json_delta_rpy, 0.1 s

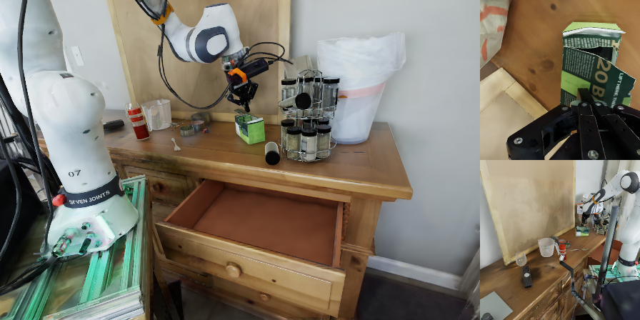R 500 245 119, 27 18 -95, -96 -3 -28, 0. Camera 201 -579 352, 26 85 -46, 94 -33 -8

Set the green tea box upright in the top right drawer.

{"arm": {"position": {"x": -0.9, "y": -0.2, "z": -2.8}}}
